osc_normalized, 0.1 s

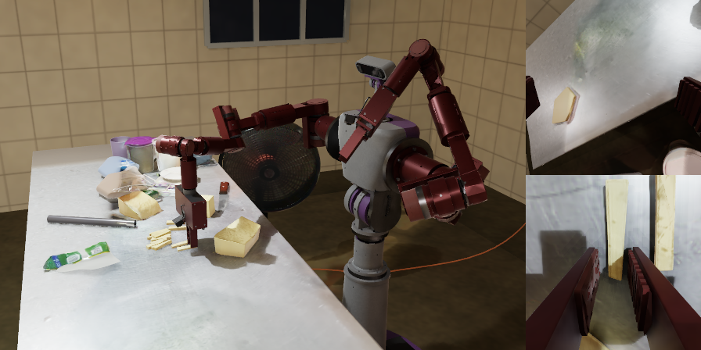R 611 -52 22, 0 1 -100, 2 -100 -1, 18. L 363 379 394, 65 1 -76, -48 -77 -42, 92. Base. Camera 1040 1416 789, -39 -86 -34, -91 41 0

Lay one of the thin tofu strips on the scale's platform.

[-0.001, 0.002, -0.017, 0.000, 0.000, 0.000, 0.60, 0.000, 0.000, 0.000, 0.000, 0.000, 0.000, -1.00, 0.000, 0.000, 0.000]
